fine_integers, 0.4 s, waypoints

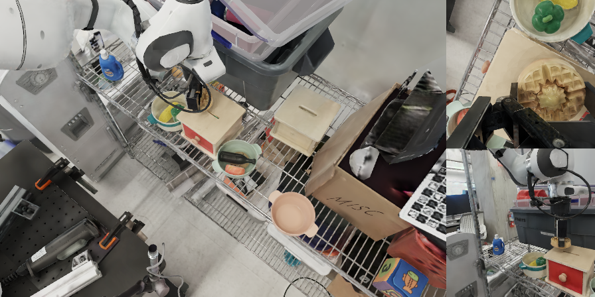R 730 -52 149, 0 1 -100, 87 50 0, 71. Camera 365 -455 891, 34 30 -89, 64 -77 -1
72971,-5194,14926,-15674,-27108,-134,7071

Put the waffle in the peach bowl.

72252,-6078,17315,-15537,-27323,-32,3031
